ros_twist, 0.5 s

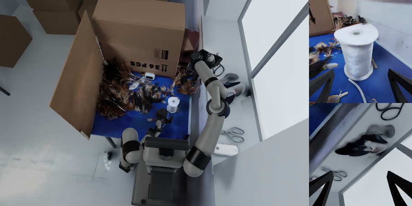R 512 -263 520, 12 -38 -92, 70 -63 35, 89. L 418 -40 88, 83 -51 -23, -53 -85 -1, 89. Camera -194 48 1392, 46 2 -89, 7 -100 1

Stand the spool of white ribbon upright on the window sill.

right_twist: {linear: {x: 0.000, y: 0.000, z: 0.000}, angular: {x: 0.00, y: 0.00, z: 0.00}}
right_gripper: {position: 0.089}
left_twist: {linear: {x: 0.008, y: 0.004, z: -0.009}, angular: {x: -0.02, y: -0.02, z: 0.01}}
left_gripper: {position: 0.090}
